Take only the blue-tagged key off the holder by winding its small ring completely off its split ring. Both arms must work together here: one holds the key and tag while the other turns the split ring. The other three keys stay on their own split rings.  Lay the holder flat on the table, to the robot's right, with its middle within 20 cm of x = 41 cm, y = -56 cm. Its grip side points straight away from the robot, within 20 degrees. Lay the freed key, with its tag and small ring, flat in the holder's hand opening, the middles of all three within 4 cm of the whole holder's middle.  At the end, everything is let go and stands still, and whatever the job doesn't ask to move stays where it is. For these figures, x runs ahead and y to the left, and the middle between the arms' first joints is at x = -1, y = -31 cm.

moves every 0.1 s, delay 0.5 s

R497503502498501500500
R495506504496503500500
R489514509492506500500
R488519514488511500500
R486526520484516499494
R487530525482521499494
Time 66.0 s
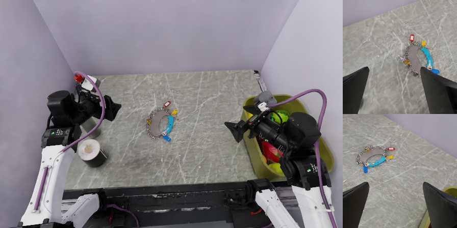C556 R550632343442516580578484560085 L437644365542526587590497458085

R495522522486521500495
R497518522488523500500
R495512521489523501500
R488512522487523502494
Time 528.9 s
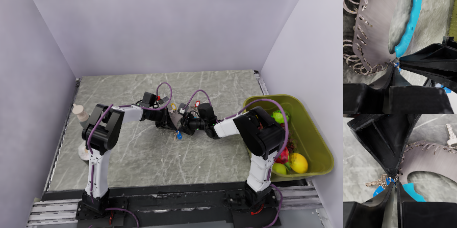C556 R503712375418548532538504592005 L499714375578561513563424484002

R495490505504498502500 L497503500
R495491504504499502500 L497503500
R495492504503499502500 L498504499
R495493504503499502500 L498503499
R496494503503499502500 L499503498
R497494503 L499502498
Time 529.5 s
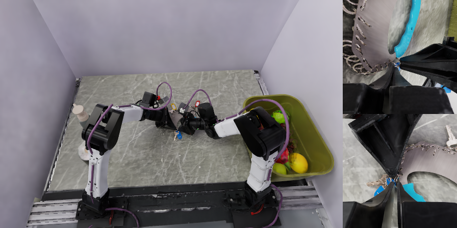C556 R503711375418547532538504592005 L499713375578561513562424484002

R498496503 L500501498
L502499499
R506522491492501495500 L504497500501502498499
R510535486488502492500 L504497500501502497499
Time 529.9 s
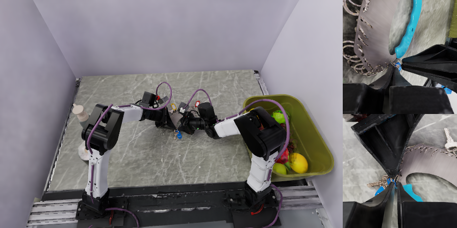C556 R502709376417545533538502593004 L498714375577563514564425485002

R510535486488502492500 L504497500501502497499
R510533488489502493500 L504497500501502497499
R510529490490502494500 L504497500501501497499
R508523491492502495500 L504497501
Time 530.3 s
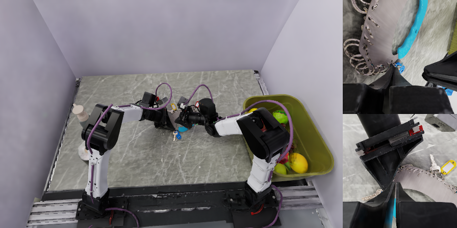C556 R499699379413535536536494593003 L497715375575565514566426487002

R505513494495501497500 L503497501
R501503498 L503498501
L502498500
R499498501
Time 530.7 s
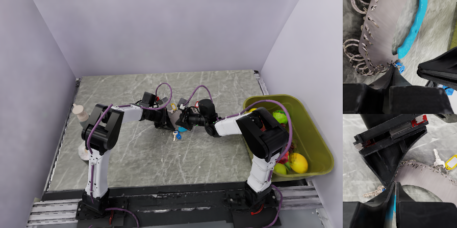C556 R500705377415541534536499593003 L497715375575565514566426486002

R499497502
R499497502
R499497501
R499497501 L499502499
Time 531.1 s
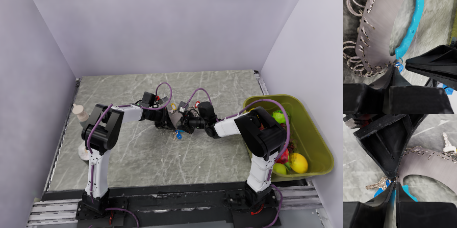C556 R502709376417545532537502593003 L498714375577563514564425484002

R498497501
R499497501 L499502499
R499497501
R499497501
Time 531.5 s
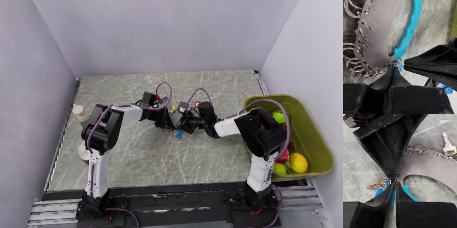C556 R502709376417545532537502593003 L498714376577562514564425484002

R499498501
R499498501
R499498501
R499498501
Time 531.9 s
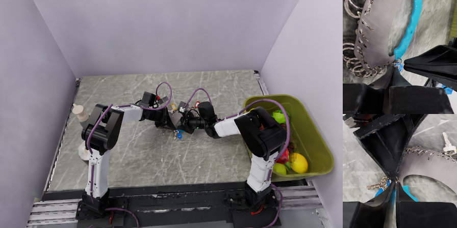C556 R502709376417545533537502593003 L498714375577562514564424485002

R499498500
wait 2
R498499501501500500490
R497499501
R497500501
R498501503
R497502503
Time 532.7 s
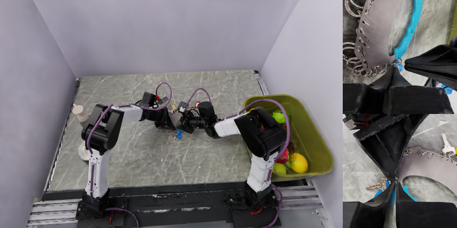C556 R502708376417545533537502593003 L498714375577562514564424485002

R497503503
R497504502
R497504502
R498503503
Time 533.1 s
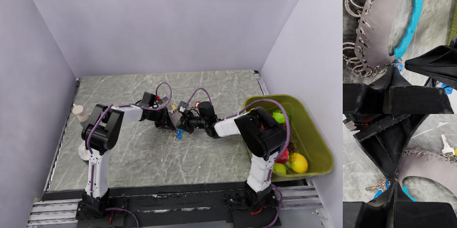C556 R501708376417544533537501593000 L498714375577562514564424485002

R498503503
R498502502
R499502502
R499501502
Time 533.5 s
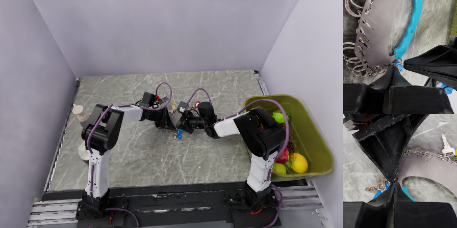C556 R501709376417544533537501593000 L498714375577562514564424485002

R499502502
R499501502
R499501502
R499500503
